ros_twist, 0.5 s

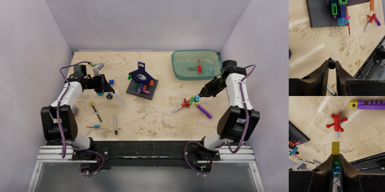R 294 -311 163, 21 20 -96, -78 -56 -29, 10. L 333 201 149, 38 -74 -55, -35 -67 66, 13. Camera -155 12 954, 48 0 -87, 0 -100 0

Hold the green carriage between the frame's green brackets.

right_twist: {linear: {x: 0.040, y: 0.130, z: 0.067}, angular: {x: -0.28, y: -0.19, z: 0.20}}
right_gripper: {position: 0.000}
left_twist: {linear: {x: 0.058, y: 0.054, z: 0.097}, angular: {x: -0.02, y: -0.28, z: -0.27}}
left_gripper: {position: 0.000}
